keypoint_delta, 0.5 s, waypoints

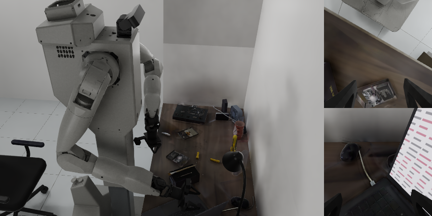R 175 1219 981, 93 35 -10, -11 0 -99, 89. L -55 1195 1329, 0 100 1, -40 -1 91, 59. Base. Camera 1334, 0 56 83, 100 0 0

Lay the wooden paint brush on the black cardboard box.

done
